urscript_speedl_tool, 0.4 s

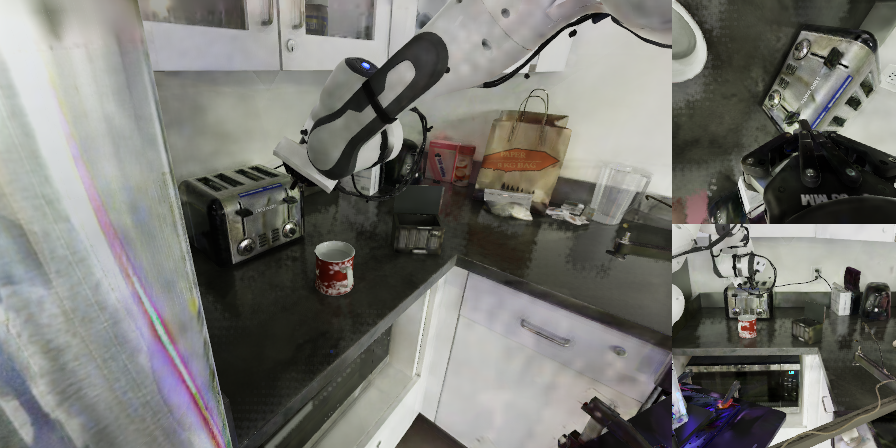R -98 270 758, -42 77 47, -83 -54 15, 0. Camera 478, 1 45 90, 100 -1 0

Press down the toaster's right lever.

speedl(in_tool([-0.045, 0.014, 0.087, 0.00, 0.00, 0.00]), a=5)
rq_move(255)
